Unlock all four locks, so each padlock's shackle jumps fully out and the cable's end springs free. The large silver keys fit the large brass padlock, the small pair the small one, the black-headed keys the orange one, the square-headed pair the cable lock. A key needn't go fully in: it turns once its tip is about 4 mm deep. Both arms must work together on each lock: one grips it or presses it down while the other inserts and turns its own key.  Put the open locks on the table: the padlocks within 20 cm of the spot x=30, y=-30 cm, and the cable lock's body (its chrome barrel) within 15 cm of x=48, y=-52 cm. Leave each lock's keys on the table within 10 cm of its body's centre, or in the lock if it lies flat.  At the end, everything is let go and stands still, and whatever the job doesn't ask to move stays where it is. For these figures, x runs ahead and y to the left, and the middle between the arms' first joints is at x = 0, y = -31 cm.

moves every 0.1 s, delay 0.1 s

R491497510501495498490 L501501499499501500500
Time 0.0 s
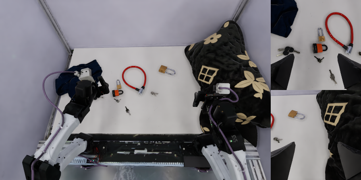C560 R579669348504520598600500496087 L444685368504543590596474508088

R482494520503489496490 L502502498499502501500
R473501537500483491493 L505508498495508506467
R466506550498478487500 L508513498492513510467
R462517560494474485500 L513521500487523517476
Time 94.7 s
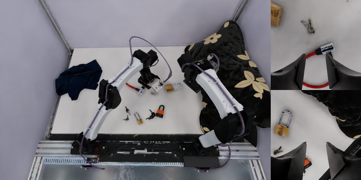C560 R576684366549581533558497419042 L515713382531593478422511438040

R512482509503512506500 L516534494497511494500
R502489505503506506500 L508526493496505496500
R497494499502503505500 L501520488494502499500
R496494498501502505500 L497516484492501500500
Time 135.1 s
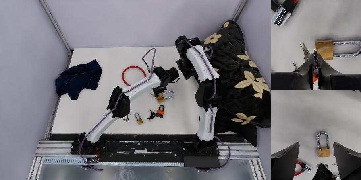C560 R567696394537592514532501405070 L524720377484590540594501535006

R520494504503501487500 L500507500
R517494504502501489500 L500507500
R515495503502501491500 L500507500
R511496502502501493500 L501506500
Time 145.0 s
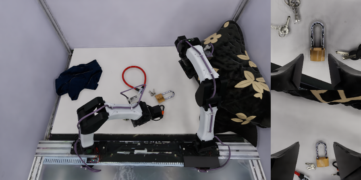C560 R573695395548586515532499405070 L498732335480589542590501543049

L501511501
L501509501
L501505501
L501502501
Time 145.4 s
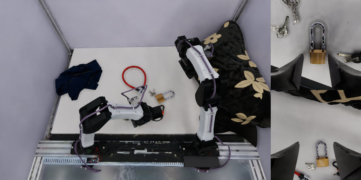C560 R573695395548586515532499405070 L498735335478588541590502543049

hold
hold
hold
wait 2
L499500499500500500460
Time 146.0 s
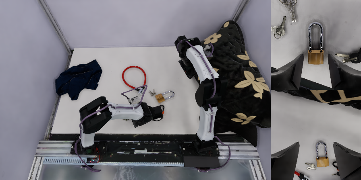C560 R573695395548586515532499405070 L499735335479588542590501543049

L499500499500500500460
L499500499500500500462
L499500500500500500470
L499500500500500500470
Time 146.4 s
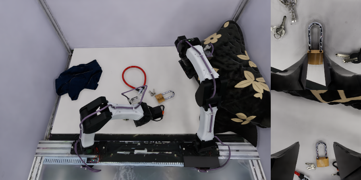C560 R573695395548586515532499405070 L498735335479588542590501543030

L499499500500500500470
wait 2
L499497499
L498495499
L499489500500503500490
L500484501500506499490
L503483504501514497490
L507483506502520494490
L504485506502523494490
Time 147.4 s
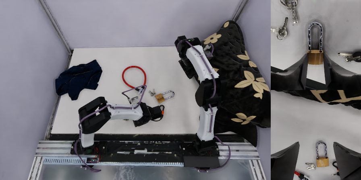C560 R573695395548586515532499405070 L497734334480589542593503537030

L500486506501523495490
L502487507501526495490
L506487507501528494490
L507488506501527494490
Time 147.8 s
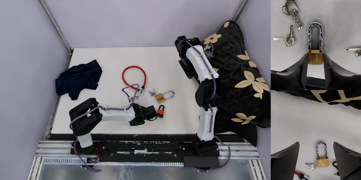C560 R573695395548586515532499405070 L493734334489589545599504516030

L506488506501525494490
L505489506502519494490
L505489506502514495490
L509492507502508494490
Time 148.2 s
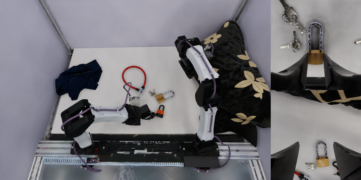C560 R573695395548586515532499405070 L489734334498589545600505495030

L512494507502504494490
L512497506502502494490
L512498505501501494490
L511498505501501494490
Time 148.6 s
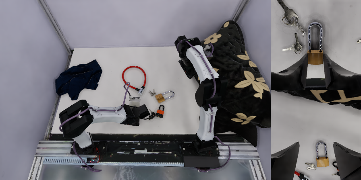C560 R573695395548586515532499405070 L488734334500589545599505491030

L511498505501500495490
L511499504501500495490
L510499504500500496490
L509499504500500496490
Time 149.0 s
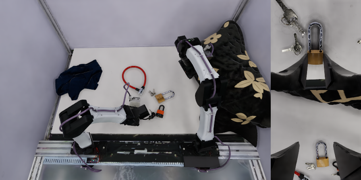C560 R573695395548586515532499405070 L489735334500589546599504490030

L508499503500500496490
L508499503500500496514
L508499503500500496514
L508499503500500497514
L508498503500500497500
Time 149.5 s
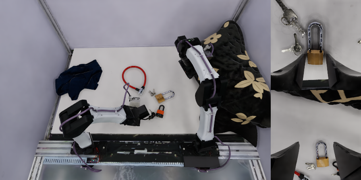C560 R573695395548586515532499405070 L488735334501589546599504490041

L506496502
L504494501499500499500
L501488499
L499483498498501501500
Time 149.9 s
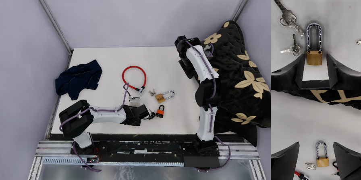C560 R573695395548586515532499405070 L489735335501589545600503491043

L497471498498500502500
L496460498499500502500
L498446500501497501500
L496439501502495501500
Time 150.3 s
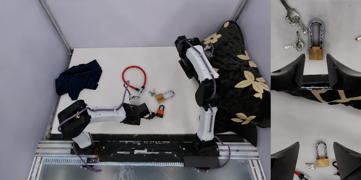C560 R573695395548586515532499405070 L488730334500590544599505490043

L493449509505488501500
L489463516507481501500
L477479529510471502500
L470486541511464502500
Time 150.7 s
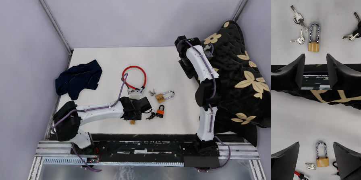C560 R573695395548586515532499405070 L489717337498588547600503500043

L471493552512462500489
L477498555513463498489
L485510546511471497491
L492519537510479496500
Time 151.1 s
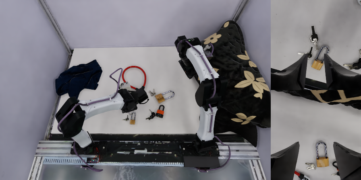C560 R573695395548586515532499405070 L481718351480585549594502535033

L497520522507488497500
L497520510504494500500
L494515501501497503500
L492510498501498504500
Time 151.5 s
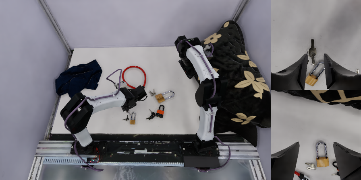C560 R573695395548586515532499405070 L479725356475584549589499546032

L493505499501498503500
L494502500502498503500
L496499501502498502500
L496499502502498502500
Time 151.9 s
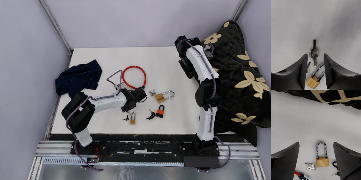C560 R573695395548586515532499405070 L478727355474584548589501546032

L496499502502498502500
L496499502502498502500
L496499501502499502500
L496499501
L497500500
